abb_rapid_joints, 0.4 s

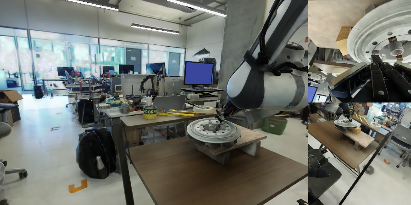R joints 23 40 -12 -123 37 202 -24, 678 22 169, 62 -16 -77, 3 98 -18, 3. Camera 243 530 358, 89 -40 -20, -40 -91 2
MoveAbsJ [23.2,40.0,-11.8,-123.0,36.6,201.8,-24.1], vmax, fine, tool0;
g_MoveTo 3.3;

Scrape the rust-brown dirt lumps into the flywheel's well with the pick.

MoveAbsJ [23.0,40.9,-11.6,-121.9,36.3,202.4,-23.4], vmax, fine, tool0;
g_MoveTo 0.3;
